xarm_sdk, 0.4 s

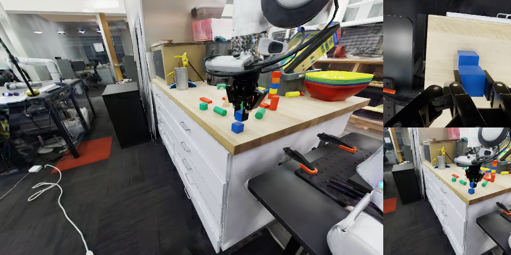R 311 222 61, 0 -1 -100, 100 8 0, 30. Camera -9 534 249, 81 -34 -47, -41 -91 -6
arm.set_servo_cartesian([311.0, 222.3, 60.8, 179.9, 0.6, 94.7])
arm.set_gripper_position(291)

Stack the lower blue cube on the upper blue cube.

arm.set_servo_cartesian([312.4, 229.9, 62.7, 180.1, 0.0, 92.8])
arm.set_gripper_position(189)
